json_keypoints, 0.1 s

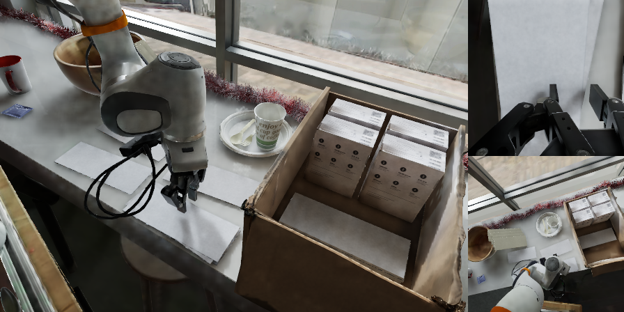R 386 -137 29, -6 -1 -100, 95 30 -6, 39. Camera 134 -542 603, 52 53 -68, 73 -69 2
{"arm": {"points": [393.3, -136.0, 148.4, 358.0, -145.8, 30.4, 414.2, -128.3, 26.9]}}

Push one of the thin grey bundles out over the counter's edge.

{"arm": {"points": [397.2, -139.4, 138.8, 362.6, -149.4, 20.6, 419.4, -131.7, 17.5]}}
